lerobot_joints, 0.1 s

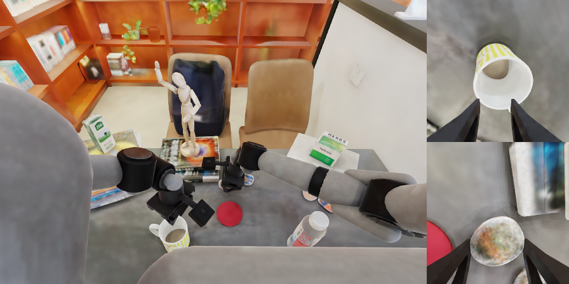R joints -26 17 -56 -86 -22 50 -52, 478 9 32, 4 23 -97, 99 -11 2, 51. L joints -46 68 -81 -131 -29 24 -68, 305 158 141, -15 2 -99, -82 55 14, 31. Torso joints 699. Base. Camera 65 60 675, 69 0 -72, 1 -100 1
{"right_j1.pos": -25.7, "right_j2.pos": 16.7, "right_j3.pos": -56.5, "right_j4.pos": -86.3, "right_j5.pos": -22.5, "right_j6.pos": 50.3, "right_j7.pos": -52.2, "right_grip.pos": 57, "left_j1.pos": -46.2, "left_j2.pos": 68.4, "left_j3.pos": -80.5, "left_j4.pos": -131.0, "left_j5.pos": -29.3, "left_j6.pos": 24.2, "left_j7.pos": -67.9, "left_grip.pos": 34, "t1.pos": 699.3, "forward.pos": 0.0, "left.pos": 0.0, "turn_left.pos": 0.0}

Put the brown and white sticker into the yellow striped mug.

{"right_j1.pos": -27.0, "right_j2.pos": 19.2, "right_j3.pos": -56.1, "right_j4.pos": -91.5, "right_j5.pos": -18.9, "right_j6.pos": 51.4, "right_j7.pos": -54.8, "right_grip.pos": 52, "left_j1.pos": -46.1, "left_j2.pos": 72.9, "left_j3.pos": -76.5, "left_j4.pos": -129.8, "left_j5.pos": -24.9, "left_j6.pos": 11.1, "left_j7.pos": -63.4, "left_grip.pos": 35, "t1.pos": 699.3, "forward.pos": 0.0, "left.pos": 0.0, "turn_left.pos": 0.0}
